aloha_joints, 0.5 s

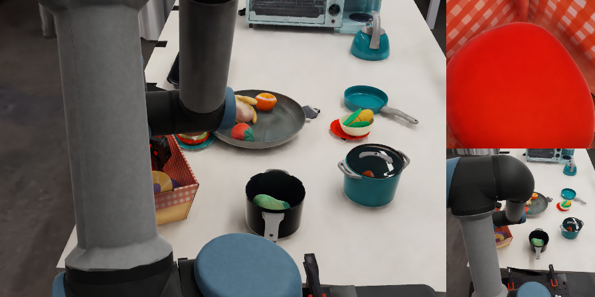R joints -160 -60 122 -168 -92 33, 485 311 47, 27 6 -96, -21 -97 -12, 85. Camera -405 -55 737, 80 17 -57, 20 -98 0
[-2.789, -1.040, 2.122, -2.925, -1.611, 0.575, 1.00]

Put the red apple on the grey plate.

[-2.789, -1.034, 2.120, -2.934, -1.614, 0.575, 0.53]
